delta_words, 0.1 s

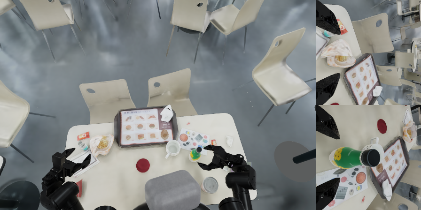R 257 1211 275, -62 71 32, 46 0 89, 92. L -415 1104 277, 29 58 76, 94 -1 -34, 92. Camera 1325, 0 89 46, 100 0 0

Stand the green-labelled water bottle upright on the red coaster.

R left 21 down 21 away 9 tipaway 0 close 1
